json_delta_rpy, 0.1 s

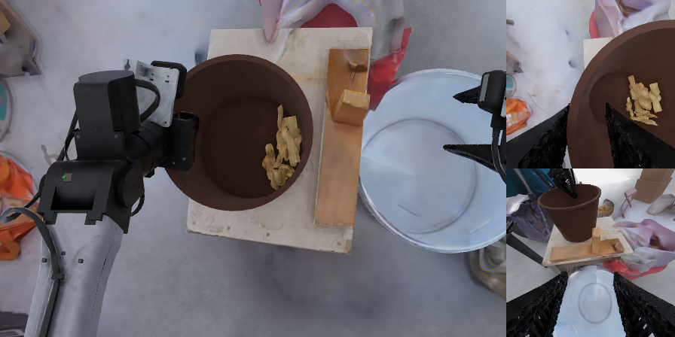R 429 -152 589, 15 85 -51, 97 -22 -9, 65. L 438 214 573, 44 -12 -89, -16 -99 5, 46. Camera 299 -6 1300, 10 16 -98, 2 -99 -16

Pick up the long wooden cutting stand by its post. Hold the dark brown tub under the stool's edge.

{"right": {"grip": 0.70}, "left": {"position": {"x": -7.7, "y": 3.2, "z": 16.6}, "rotation": {"roll": 0.0, "pitch": -0.2, "yaw": 0.2}, "grip": 0.58}}
